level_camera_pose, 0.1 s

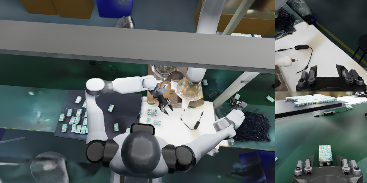R 910 1275 609, 50 47 73, 83 0 -56, 58. L 257 1099 404, 56 69 -46, -63 0 -77, 49. Camera 1270, 1 89 46, 100 -2 0
R727819402550547573583500444058 L564775351556569454437500423049

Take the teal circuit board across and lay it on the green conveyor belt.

R727819402550547573582500443060 L564775351556569454437500423050
